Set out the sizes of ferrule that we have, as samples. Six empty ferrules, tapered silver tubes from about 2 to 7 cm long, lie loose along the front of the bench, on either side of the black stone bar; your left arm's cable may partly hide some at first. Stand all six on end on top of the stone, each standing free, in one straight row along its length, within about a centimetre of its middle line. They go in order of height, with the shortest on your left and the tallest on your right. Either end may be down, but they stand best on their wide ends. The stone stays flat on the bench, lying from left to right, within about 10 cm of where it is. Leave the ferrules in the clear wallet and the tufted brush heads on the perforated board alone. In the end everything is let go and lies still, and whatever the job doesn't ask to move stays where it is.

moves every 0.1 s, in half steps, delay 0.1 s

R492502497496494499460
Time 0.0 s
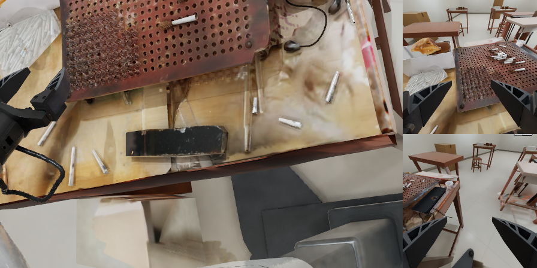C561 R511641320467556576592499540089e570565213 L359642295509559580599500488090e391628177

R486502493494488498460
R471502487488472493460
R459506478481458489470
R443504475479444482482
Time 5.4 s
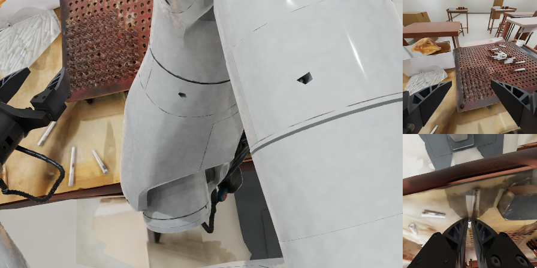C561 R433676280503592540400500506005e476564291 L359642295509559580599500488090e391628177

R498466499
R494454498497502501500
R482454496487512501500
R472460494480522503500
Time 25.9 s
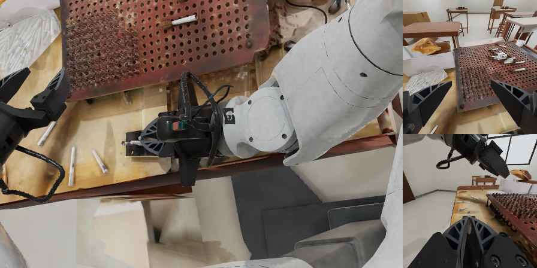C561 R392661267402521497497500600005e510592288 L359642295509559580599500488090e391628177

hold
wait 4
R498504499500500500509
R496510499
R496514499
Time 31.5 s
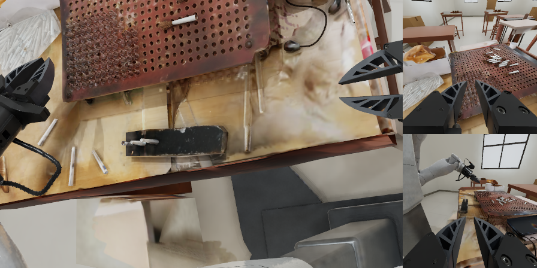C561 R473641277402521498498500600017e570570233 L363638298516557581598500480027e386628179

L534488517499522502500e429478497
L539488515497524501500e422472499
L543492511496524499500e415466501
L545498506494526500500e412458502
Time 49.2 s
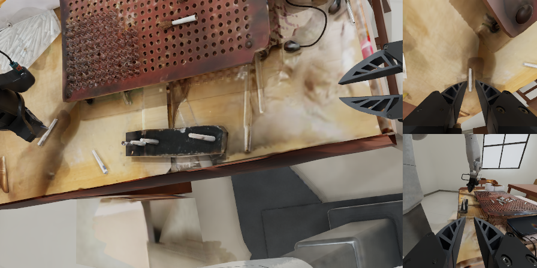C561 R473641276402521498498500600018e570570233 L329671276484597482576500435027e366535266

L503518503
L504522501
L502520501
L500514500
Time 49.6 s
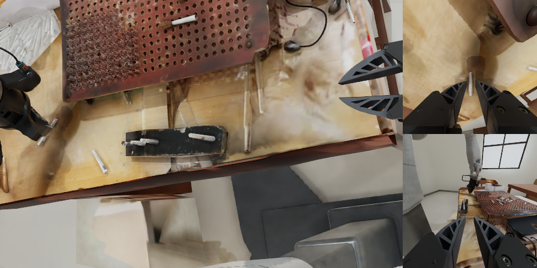C561 R473641276402521498498500600018e570570233 L329674276484597482576500435027e366537267

L501510498
L501506498500498500473
L500504500501500498473
L498502499500500500486
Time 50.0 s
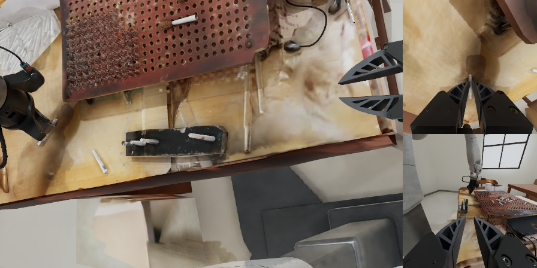C561 R473641276402521498498500600018e570570233 L329676276484597482576500436005e365539267

hold
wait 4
L500486500498500499508
L500472500
L499442504503500499500
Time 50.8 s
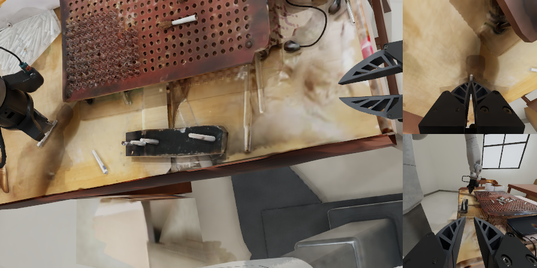C561 R473641276402521498498500600018e570570233 L329674276485597481577499436005e365536266

L499422502
L499416515515500488500
L502420522524500481500
L509426527539498470500
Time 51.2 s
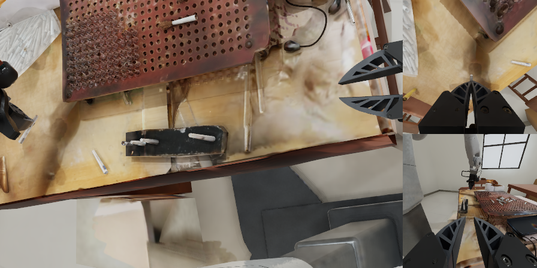C561 R473641276402521498498500600018e570570233 L330659277492599489576499435005e363525257

L522432534551498459500
L541438532558494451500
L562444534562494446500
L588452528565494445500
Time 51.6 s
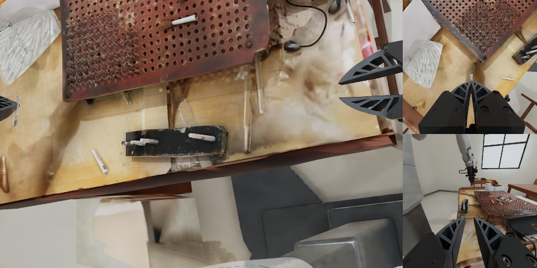C561 R473641276402521498498500600018e570570233 L337649284520595523576500435005e353518241

L605458522565494445500
L615464512565494445500
L616472504565494445500e418596406
L617482488554494452500e428612412
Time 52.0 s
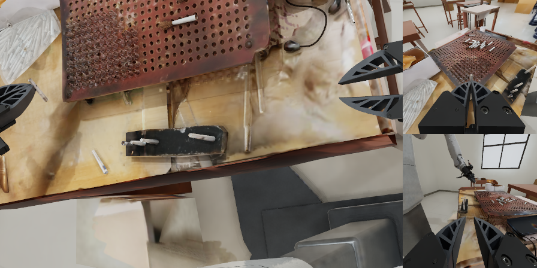C561 R473641276402521498498500600018e570570233 L357640288550560562577501437005e338526222

L618486482548494458500
L617492473534494470500
L614504461521494478500
L617510454509496486500
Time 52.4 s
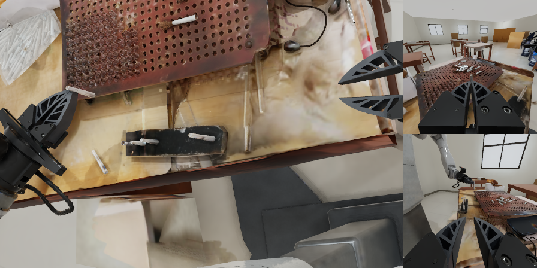C561 R473641276402521498498500600018e570570233 L383639283558523578580501440005e327549207

L617520449502496494500
L609526448
L597534450500496496500
L574546461500496496500
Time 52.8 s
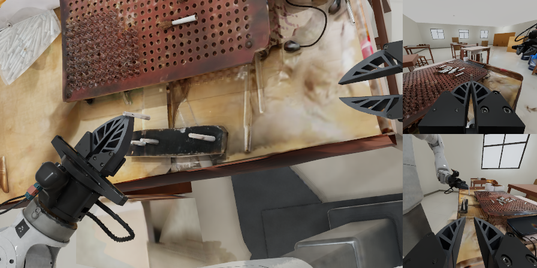C561 R473641276402521498498500600018e570570233 L404645272556522579581502442005e327564200

L559550468500496496500
L530552483
L514544492
L504532500
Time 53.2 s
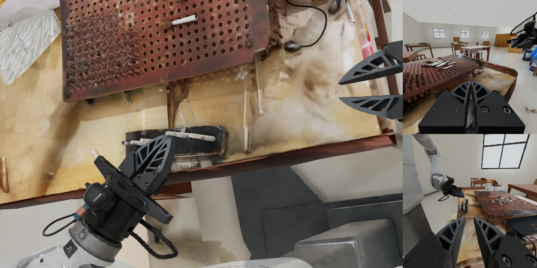C561 R473641276402521498498500600018e570570233 L412655268555522580582500443005e329578193

L504518501
L503508503
hold
hold
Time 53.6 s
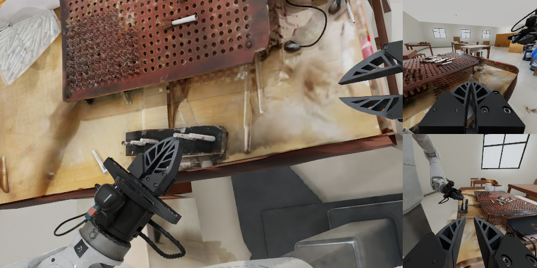C561 R473641276402521498498500600018e570570233 L412658268555522581583500444005e330582191

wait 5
L499504497500500500509
L498510495
L498512495
L500512496
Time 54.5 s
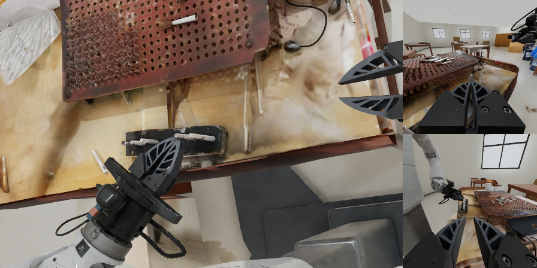C561 R473641276402521498498500600018e570570233 L412659268555522580582500443005e331583191

L501508498
L501504498
hold
hold
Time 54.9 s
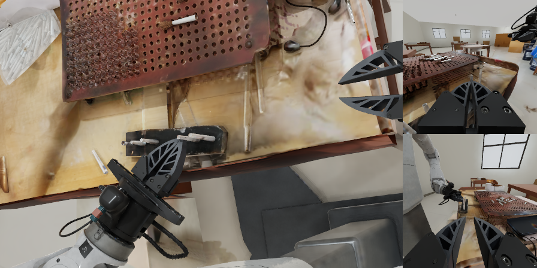C561 R473641276402521498498500600018e570570233 L412660267555521580582500443005e331584190

L500502500501500498514
L500502500501500498513
L500500500500500500507
hold
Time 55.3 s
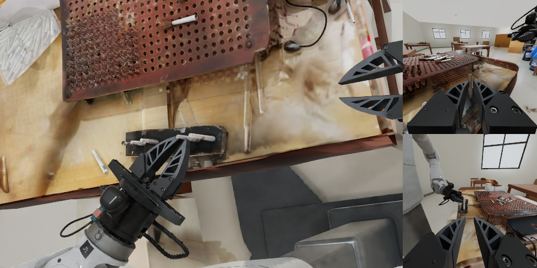C561 R473641276402521498498500600018e570570233 L412661267556521580582500443018e331584190

hold
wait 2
L497500497
L494498493
L489494483
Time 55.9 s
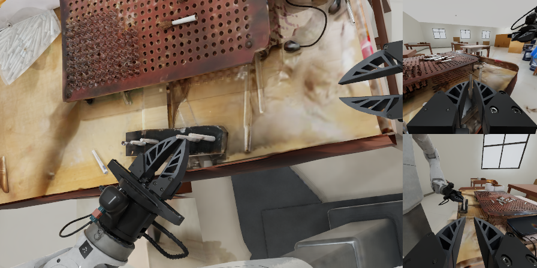C561 R473641276402521498498500600018e570570233 L411660267555521581582500443018e331583191

L485488477
L480478480497504503500
L477470487494506504500
L455472501483506513500
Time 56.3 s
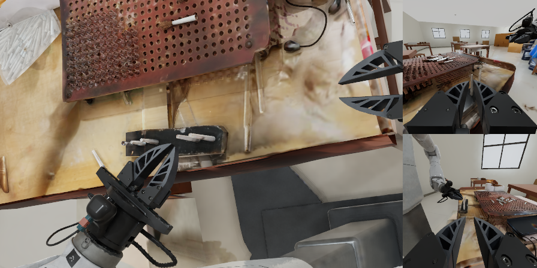C561 R473641276402521498498500600018e570570233 L407656264556523579581500442018e328573195

L435478508472504519500
L421484518461496530500
L412494525453490536500
L418496532450486533509
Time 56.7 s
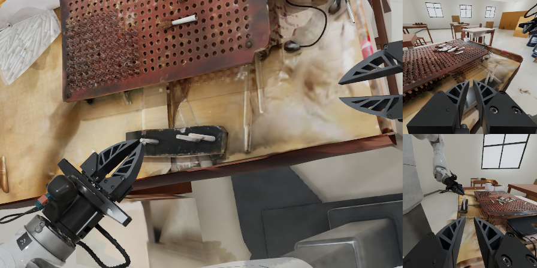C561 R473641276402521498498500600018e570570233 L391655267545555570585498447018e328549207

L421500535452484531509
L437504532456478526505
L447506529460474522500
L460508517465466513500
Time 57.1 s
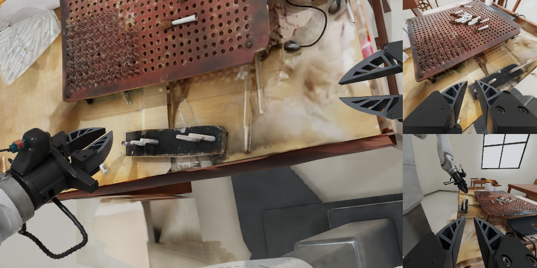C561 R473641276402521498498500600018e570570233 L377658271524581553592499461026e333533215

L463512508469458510500
L469518491466444505500
L470522483465432502500
L468526477462426494500
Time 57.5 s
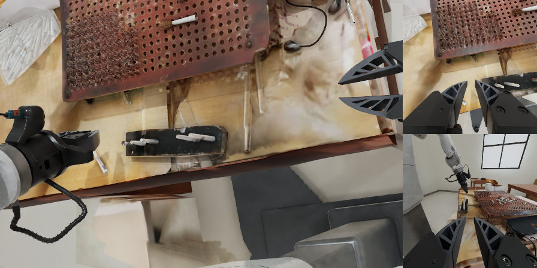C561 R473641276402521498498500600018e570570233 L367661270501594533600500497026e332536214

L467528475462424488500
L463530478461432485500
L465532479459440478500
L471528485460456477500e499520538
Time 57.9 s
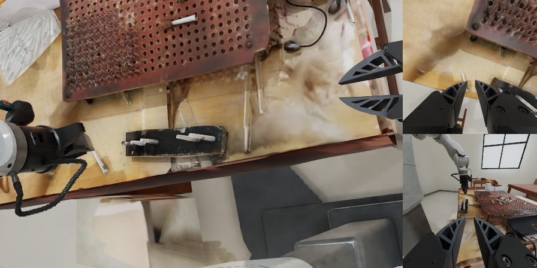C561 R473641276402521498498500600018e570570233 L360666264500600503588499547026e328547214

L476524489462470475500e507504562
L486520493474486484500
L489516494488496493500
L500508496
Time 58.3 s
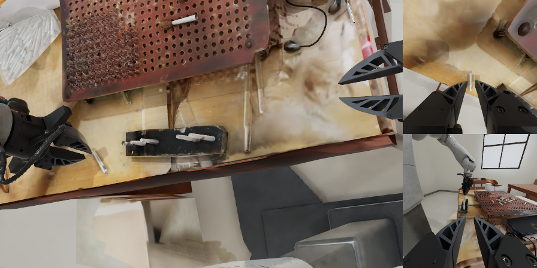C561 R473641276402521498498500600018e570570233 L357670263515597483578499563026e328549222

hold
hold
hold
L503510503
L502518505
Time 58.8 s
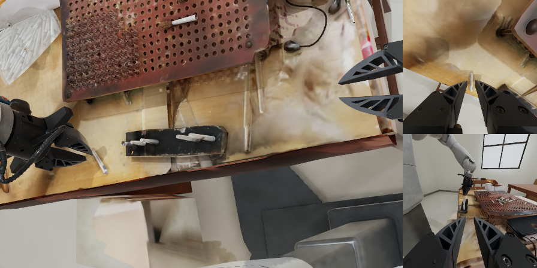C561 R473641276402521498498500600018e570570233 L357671263516597482578499563026e329549224

L499522502
L497520501
L498516499
L500512500e497516497
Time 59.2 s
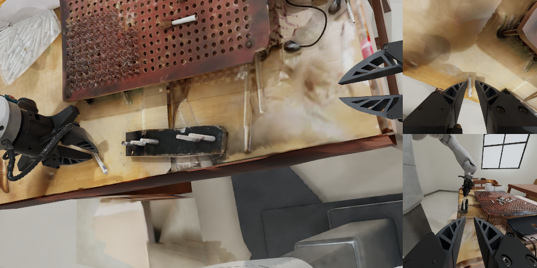C561 R473641276402521498498500600018e570570233 L357675263516597482578499563026e329550226

L500506500499500502474e495518492
L499504497500498500474
L499502497500500500487
hold
